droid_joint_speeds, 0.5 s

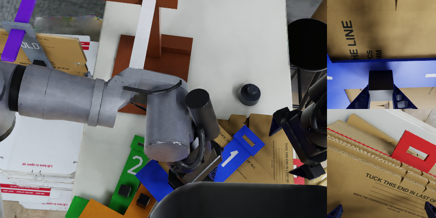R joints -56 -76 57 -112 -86 74 26, 307 -239 137, -4 8 -100, -92 -40 0, 95. L joints -93 42 -85 -112 97 56 -41, 227 -53 173, -18 -29 -94, 69 -71 9, 26. Camera 121 38 891, 36 1 -93, 3 -100 0

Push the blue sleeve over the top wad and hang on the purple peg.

[0.14, -0.20, -0.03, -0.11, -0.02, -0.15, 0.28, 0.08, 0.20, 0.55, 0.03, -0.44, -0.37, -0.16, -0.12, 0.91]
